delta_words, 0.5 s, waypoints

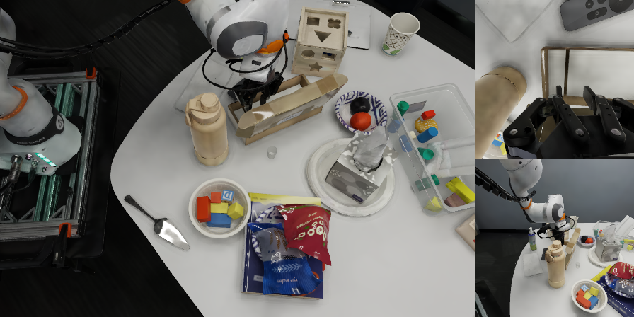R 50 822 553, -5 99 -14, 89 11 44, 40. Camera 909, 0 90 43, 100 0 0

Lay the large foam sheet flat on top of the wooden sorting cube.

R right 10 down 37 away 7 tipaway 0 close 1
